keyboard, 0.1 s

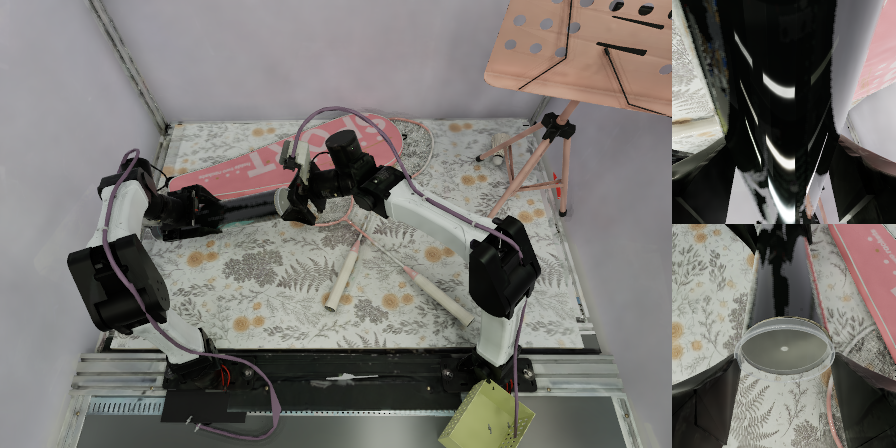R -121 731 487, -92 37 10, 11 1 99, 67. L -308 821 507, 40 87 30, -5 -30 95, 66. Camera 955, -2 86 51, 100 3 0

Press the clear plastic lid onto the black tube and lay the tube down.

R> a1 x40 L> x41
